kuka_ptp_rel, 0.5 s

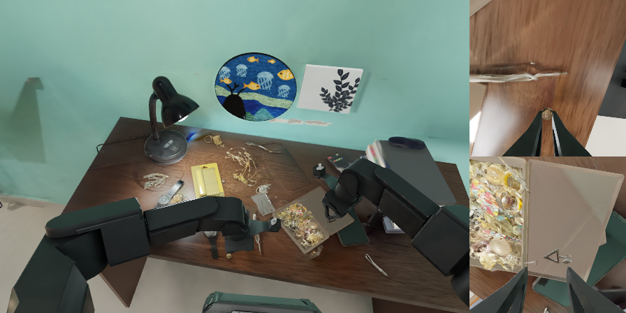R joints -57 37 71 -67 -67 17 76, 506 -239 57, -2 8 -100, 70 -71 -7, 41. L joints 51 -20 -80 83 49 -20 -68, 402 5 27, 6 -22 -97, -99 -13 -3, 10. Camera 35 25 811, 65 2 -76, 7 -100 3

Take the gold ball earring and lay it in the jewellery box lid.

R: PTP_REL {A1 1.57, A2 2.72, A3 -0.74, A4 -2.64, A5 -14.32, A6 6.23, A7 -6.95}
R: GRIP(26.0)
L: PTP_REL {A1 -0.47, A2 -5.59, A3 0.75, A4 6.68, A5 -12.08, A6 -5.04, A7 16.59}
L: GRIP(5.6)
